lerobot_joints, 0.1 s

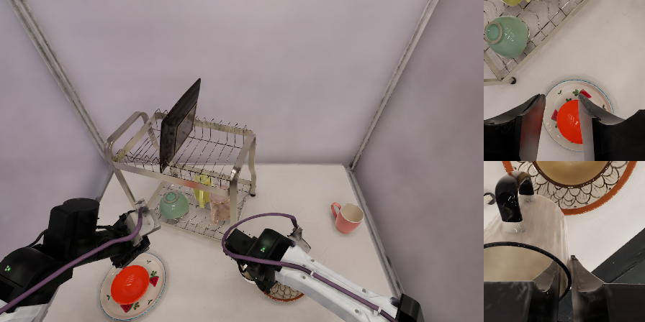R joints 54 86 80 -83 21 107, 177 -110 174, 30 -22 -93, -78 -61 -11, 7. L joints -21 58 77 -59 15 34, 224 194 298, 56 -51 -66, -80 -53 -27, 32. Camera -51 -56 877, 69 1 -72, 1 -100 0
{"right_j1.pos": 53.8, "right_j2.pos": 86.1, "right_j3.pos": 79.6, "right_j4.pos": -83.5, "right_j5.pos": 20.9, "right_j6.pos": 107.2, "right_grip.pos": 8, "left_j1.pos": -21.5, "left_j2.pos": 57.8, "left_j3.pos": 76.8, "left_j4.pos": -59.0, "left_j5.pos": 15.4, "left_j6.pos": 34.1, "left_grip.pos": 37}

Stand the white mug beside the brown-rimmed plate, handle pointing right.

{"right_j1.pos": 45.3, "right_j2.pos": 71.9, "right_j3.pos": 76.9, "right_j4.pos": -81.7, "right_j5.pos": 25.7, "right_j6.pos": 104.4, "right_grip.pos": 0, "left_j1.pos": -21.5, "left_j2.pos": 57.8, "left_j3.pos": 76.8, "left_j4.pos": -59.0, "left_j5.pos": 15.4, "left_j6.pos": 34.1, "left_grip.pos": 38}
